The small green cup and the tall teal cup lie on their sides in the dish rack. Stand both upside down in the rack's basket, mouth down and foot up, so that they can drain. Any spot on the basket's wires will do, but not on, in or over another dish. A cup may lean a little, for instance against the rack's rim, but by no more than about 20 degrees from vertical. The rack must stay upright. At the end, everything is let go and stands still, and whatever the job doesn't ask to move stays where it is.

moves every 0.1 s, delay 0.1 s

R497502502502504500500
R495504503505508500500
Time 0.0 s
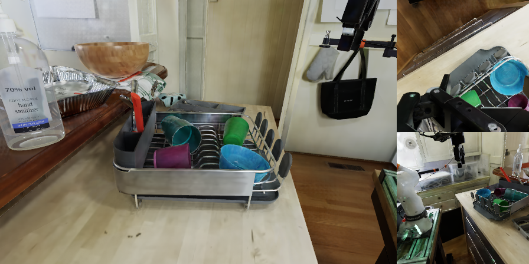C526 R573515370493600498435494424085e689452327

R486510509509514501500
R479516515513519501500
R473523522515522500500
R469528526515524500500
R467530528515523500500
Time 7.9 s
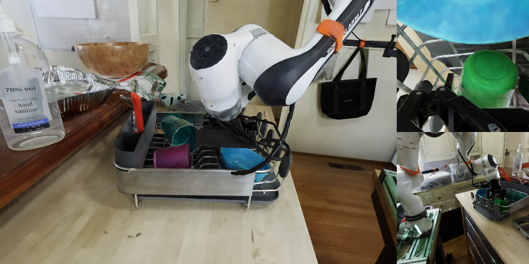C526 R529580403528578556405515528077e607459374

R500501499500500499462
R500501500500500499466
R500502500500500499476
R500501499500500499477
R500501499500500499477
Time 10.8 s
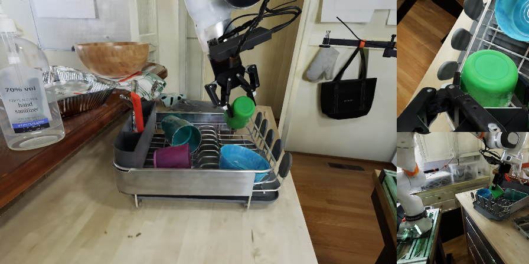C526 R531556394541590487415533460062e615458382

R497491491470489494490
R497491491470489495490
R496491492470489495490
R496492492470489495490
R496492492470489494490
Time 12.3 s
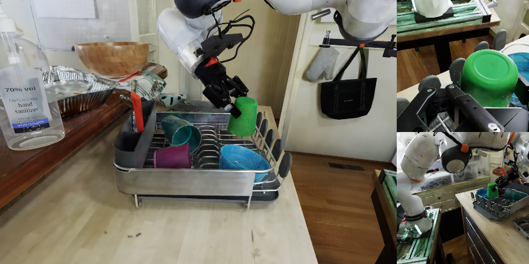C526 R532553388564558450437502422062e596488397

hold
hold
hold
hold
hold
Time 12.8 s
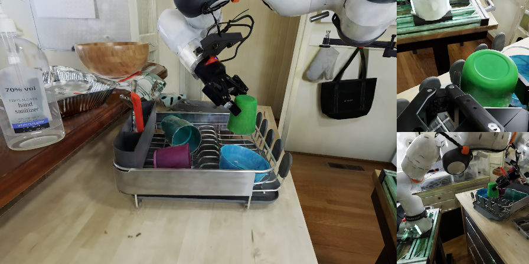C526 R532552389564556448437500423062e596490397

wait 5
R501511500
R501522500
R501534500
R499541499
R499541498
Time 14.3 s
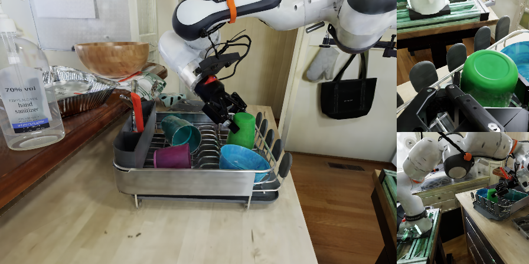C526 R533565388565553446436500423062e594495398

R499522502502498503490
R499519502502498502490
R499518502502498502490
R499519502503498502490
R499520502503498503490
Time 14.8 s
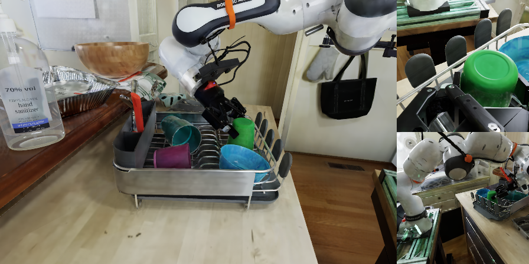C526 R533568388565553445436500423062e594496398

R499517502503498503490
R499514502502498503490
R499512502502498502490
R499511502502498502490
R499511502502498502490
R499511502502498502490
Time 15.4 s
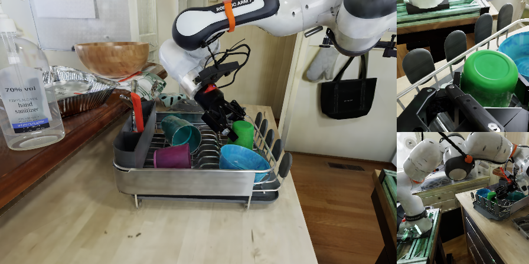C526 R533570388564554446436500423062e594496398

R499509501502498502490
R500506500
R500503499
hold
hold
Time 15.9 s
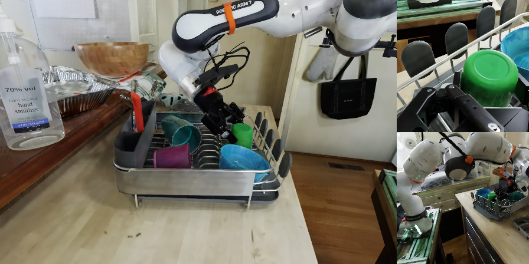C526 R532573389565555448437500422062e594496398

hold
hold
hold
hold
hold
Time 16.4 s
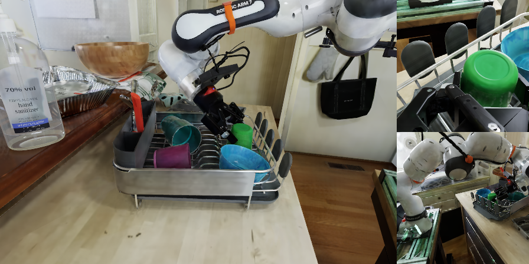C526 R532573389565556448437500422062e594496398

hold
hold
hold
hold
R500502500499501500523
R500501500499501500523
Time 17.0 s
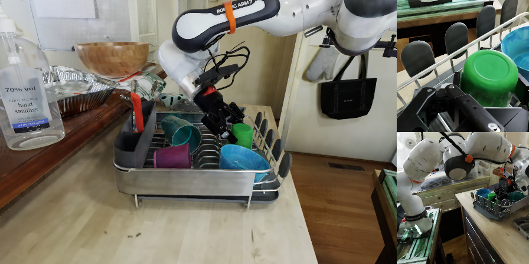C526 R532573389565556448437500422062e594496398

R500501500499501500523
R502498501499500499515
R500493504499500499505
R498490505
R496478506
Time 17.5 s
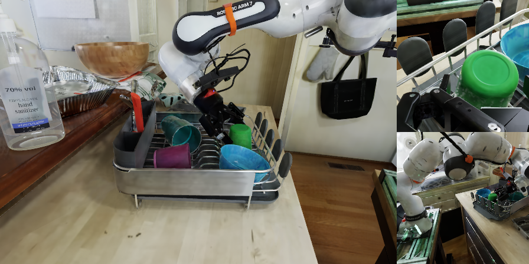C526 R532574388564557448437500422085e594496398

R494465506
R482454510501504503500
R470447513504508508500
R461452515505513512500
R456459515506516514500
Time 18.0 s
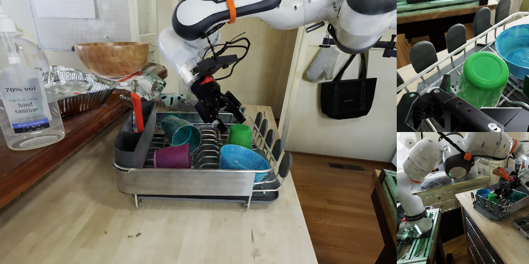C526 R528567392560560448435499424085e594495398

R453473515507519515500
R454483515507520515500
R456490515506520515500
R459493514506520514500
R463495512506520514500
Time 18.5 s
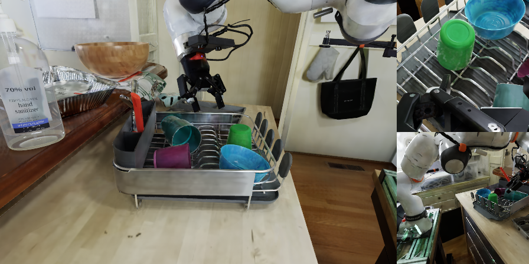C526 R511559400534577446423490437085e597489398

R468496510506519513500
R479495504504515509500
R485494502503513507500
R487494500502512506500
R487494499502512506500
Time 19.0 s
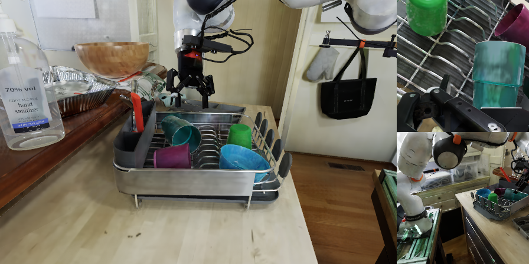C526 R497561407507586449416478451085e602483399

R490494498501511505500
R494492496500509503500
R496492496500509503500
R495491496500509504500
R494492496501510505500
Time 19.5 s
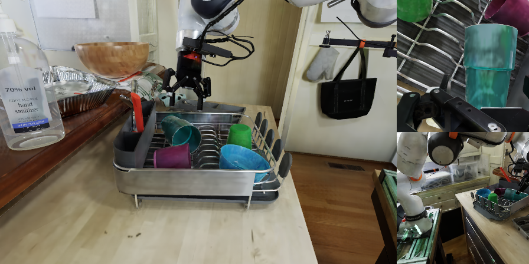C526 R492563409497588452414473457085e605480400

R494492496501511505500
R496491496501510505500
R499490494500508503500
R501490493499506501500
R502489493498505499500
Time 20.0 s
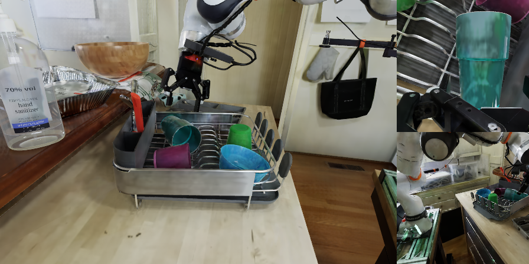C526 R489564410486589457413468462085e609476399

R501489493497505499500
R500489493497505499500
R499489494497504499500
R500490495498503499500
R500493496
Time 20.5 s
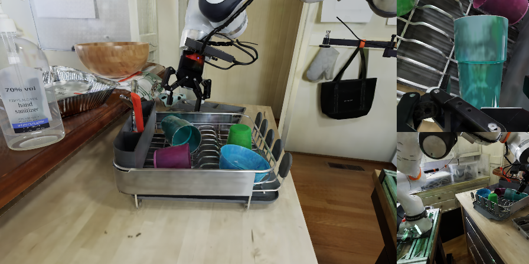C526 R489562409484589456412467465085e610474399

R501496498
R502499499
hold
hold
hold
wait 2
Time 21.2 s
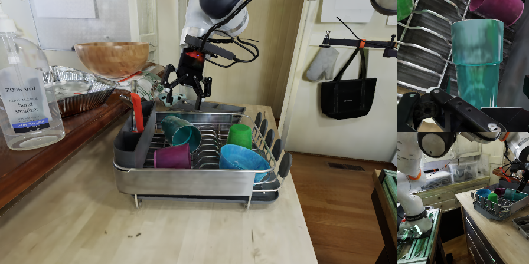C526 R490561409484588456412467467085e610473398

hold
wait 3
R498505501500498503500
R498510501501497505500
R495520499501497505500
R492529496501497504500
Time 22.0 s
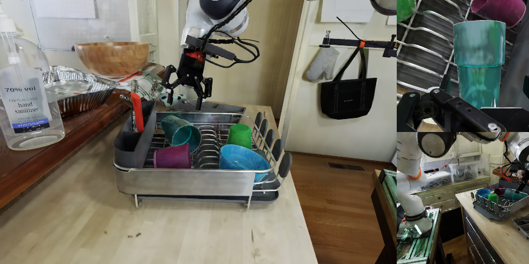C526 R490562409485588456412467466085e610474398

R488535494501498504500
R486536494501499504500
R486531497502499503500
R487527498503499503500
R488524500503499503500
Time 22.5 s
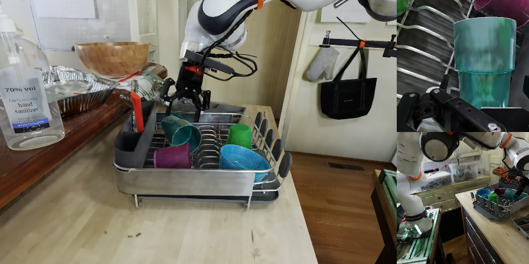C526 R489571406484587454413465466085e609477400

R488521501504498503500
R490518502504498502500
R490517503504498502500
R489517503504499502500
R488518504504499503500
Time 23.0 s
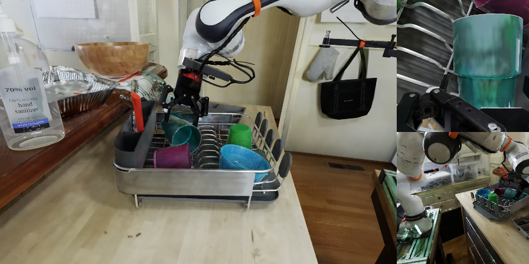C526 R488575404484587453413465466085e607479400

R489516504504499503500
R489516504504499503500
R490516504504498502500
R490514504504498502500
R490513504504498502500
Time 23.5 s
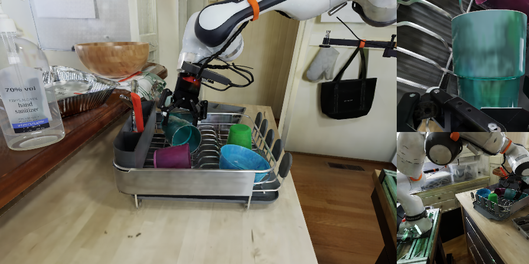C526 R487577403483587453413465466085e607480401

R490511505504498503500
R490510506504499503500
R490510507504499503500
R492509505503499502500
R494506503
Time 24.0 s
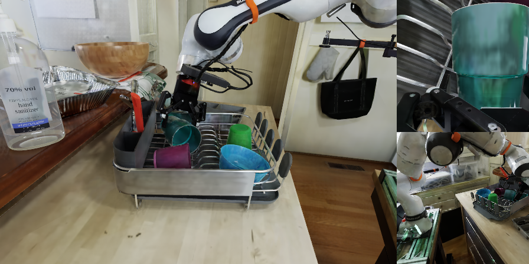C526 R486579404483587455413465465085e606480400

R496502502
R498500501
hold
hold
hold
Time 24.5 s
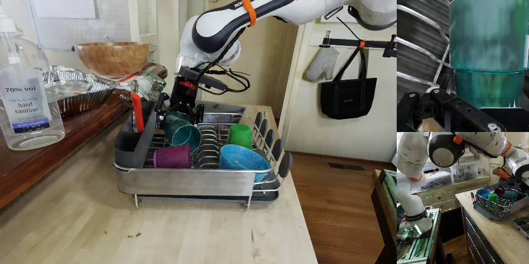C526 R484580405482588456414464464085e605482400

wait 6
R502500499500500499462
R502500499500500499462
R502500499500500499466
R502500499500500499474
R502500499500500499474
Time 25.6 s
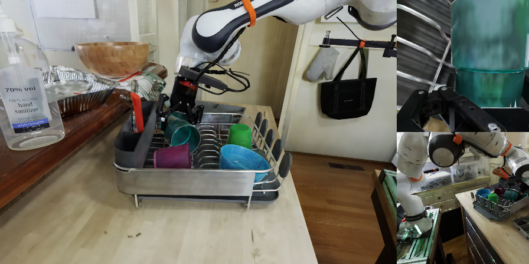C526 R484580405482588456414464464074e605482400

R502500499500500499474
R502497499
R503495498
R504489497
R505482496
R506470495
R507459494
R507446492500498502490
R508436491500496505490
R509441491500491511490
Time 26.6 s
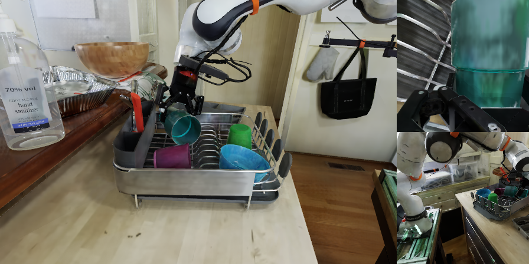C526 R484571404482589457415464461074e607477398

R510450492501487515490
R511464493501484518490
R509473494502483520490
R506479495502483522490
R503481495503483522490
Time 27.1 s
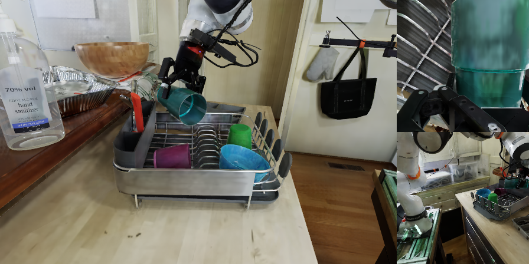C526 R485555402474586456431451446074e614469397

R502483495503483522490
R501483495503483523490
R500483496503483523490
R499484497503483524490
R497485497503483524490
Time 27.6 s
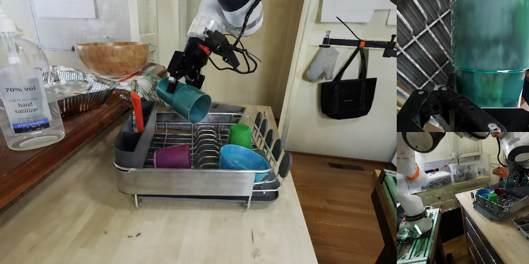C526 R486551401465580452460441431074e621468400

R495486498502484524490
R494486498501484525490
R493486499501484525490
R493486499501483525490
R492485500501483525490
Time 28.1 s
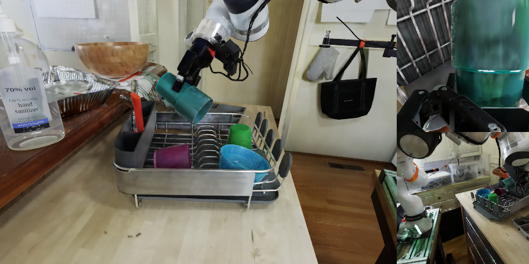C526 R486550400458573446492438422074e626471405

R492485501501484526490
R492485502501484526490
R492486503502484526490
R492486504502484526490
R492486505502484525490
